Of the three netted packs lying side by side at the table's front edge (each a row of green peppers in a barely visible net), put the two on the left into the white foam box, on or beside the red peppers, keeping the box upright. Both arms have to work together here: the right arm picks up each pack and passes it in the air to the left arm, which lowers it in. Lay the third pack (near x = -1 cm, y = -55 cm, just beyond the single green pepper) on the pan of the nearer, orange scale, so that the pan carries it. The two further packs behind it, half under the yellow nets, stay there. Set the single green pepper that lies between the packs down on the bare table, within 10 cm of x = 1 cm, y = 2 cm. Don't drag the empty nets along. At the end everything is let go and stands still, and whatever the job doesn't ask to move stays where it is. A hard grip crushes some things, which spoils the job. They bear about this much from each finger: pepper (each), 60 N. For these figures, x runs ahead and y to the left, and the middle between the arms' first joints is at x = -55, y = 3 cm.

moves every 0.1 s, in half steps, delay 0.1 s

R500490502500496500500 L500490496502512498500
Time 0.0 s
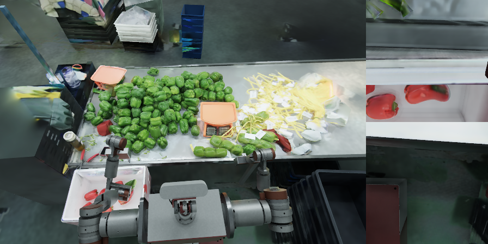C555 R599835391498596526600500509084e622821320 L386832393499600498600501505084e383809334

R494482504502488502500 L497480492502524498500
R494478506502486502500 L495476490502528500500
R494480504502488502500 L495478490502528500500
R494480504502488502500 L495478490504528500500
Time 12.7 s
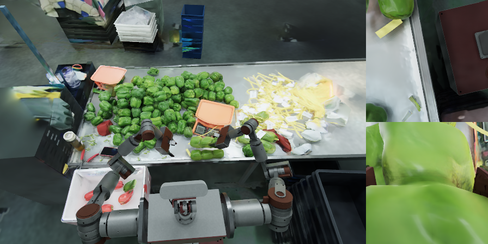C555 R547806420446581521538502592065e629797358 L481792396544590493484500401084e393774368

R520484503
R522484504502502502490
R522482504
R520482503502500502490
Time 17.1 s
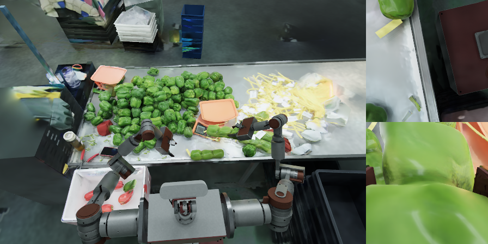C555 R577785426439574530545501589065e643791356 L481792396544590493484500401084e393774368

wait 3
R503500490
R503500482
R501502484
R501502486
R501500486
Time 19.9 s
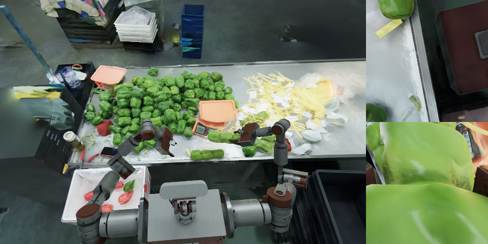C555 R578786415439574530544501590065e646794350 L481792396544590493484500401084e393774368

hold
hold
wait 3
R478510500502498502490e490510497
R415532504501492508490e462530499
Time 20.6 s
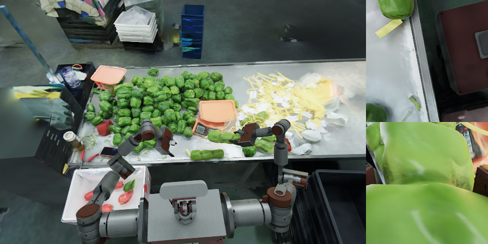C555 R577786415439573530545500590065e645795350 L481792396544590493484500401084e393774368

R340558498503484514490e424548501
R275572482505476518490e392562496
R241570455507474521490e374564491
R233554427508474523490e371560481
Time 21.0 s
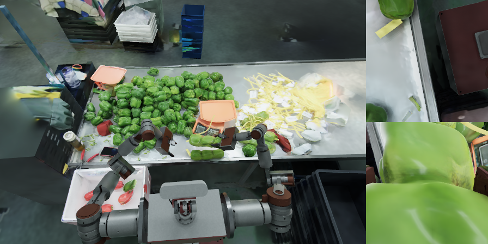C555 R540798413428566524533502594065e629805349 L481792396544590493484500401084e393774368

R254532410508474523490e378550473
R312516414507480519490e406534475
R382504439505488512490e439520482
R456500475502494504490e476508492
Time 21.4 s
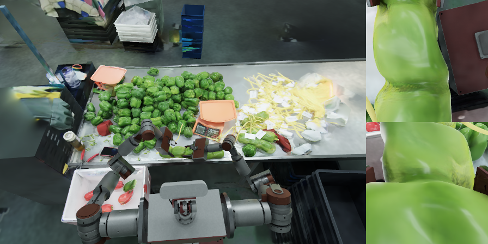C555 R495804397417553514517500599065e607814344 L481792396544590493484500401084e393774368

R490498495
hold
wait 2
R502490498500502500490
R504480494500504500490
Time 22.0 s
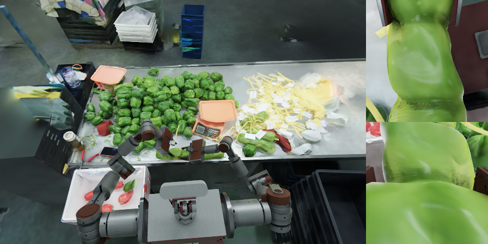C555 R492804395416552514516500599065e605814344 L481792396544590493484500401084e393774368

R502476494500504500490
R502476494500504500490
R502476496
R500476498
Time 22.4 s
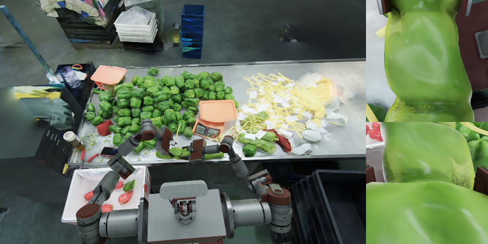C555 R493799394416552516519500598065e604814345 L481792396544590493484500401084e393774368

R500474500
R500474500
R500474500
R500476500
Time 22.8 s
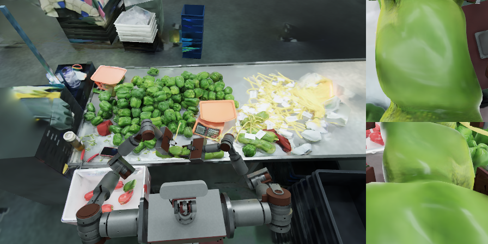C555 R493794394416553516519500598065e603812348 L481792396544590493484500401084e393774368

R500474500
R500474500
R498474500
R500476500
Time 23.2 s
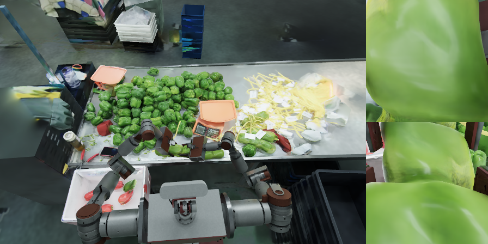C555 R493789394416552516519500598065e602809352 L481792396544590493484500401084e393774368

R500486500
R500496500
hold
hold
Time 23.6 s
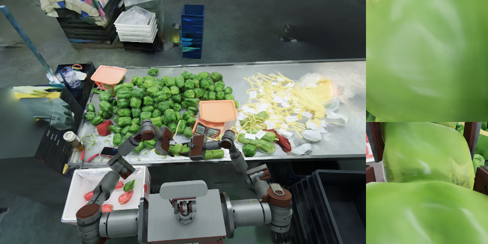C555 R493786394416552516519500598065e601808353 L481792396544590493484500401084e393774368

L500500500500500500460
L500500500500500500460
L500500500500500500460
L500500500500500500460
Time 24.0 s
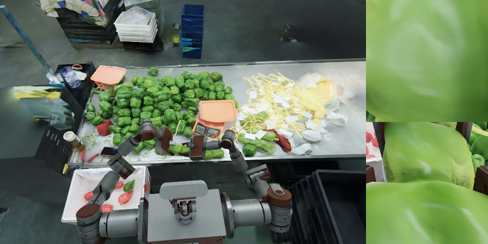C555 R493786394416552516519500598065e601808353 L481792396544590493484500401068e393774368

L500500500500500500460
L500500500500500500460
L500500500500500500460
hold
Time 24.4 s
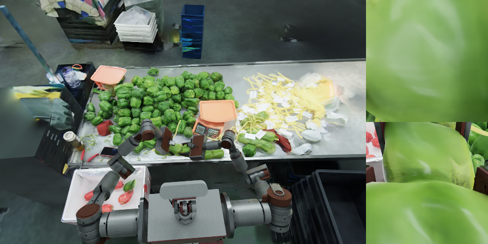C555 R493786394416552516519500598065e601808353 L481792396544590493484500401066e393774368

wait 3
R500500500500502500520
R500498500500502500520
R500500502500500500513
hold
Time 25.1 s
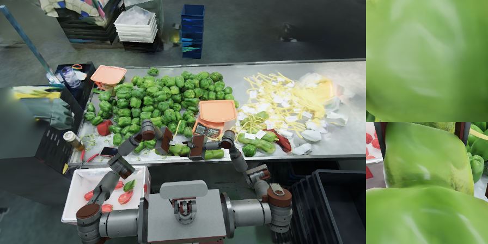C555 R493786394416552517519500598084e601808353 L481793396543590493484500401066e393774368

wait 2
R506490498
R512480499
R512476499
R514478499
